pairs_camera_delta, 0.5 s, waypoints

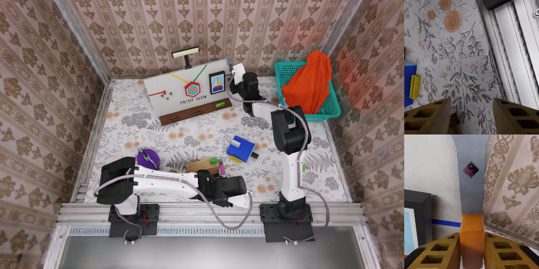R 151 -276 1059, -28 -67 69, 92 -40 -2, 18. L 116 222 856, 46 24 85, -25 96 -14, 38. Camera 949, -3 -49 -87

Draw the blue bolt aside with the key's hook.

R: position x=-2 y=-4 z=+9 rotation rx=-0.9 ry=+0.4 rz=-0.2 grip=-14 | L: position x=+0 y=+0 z=+0 grip=+1
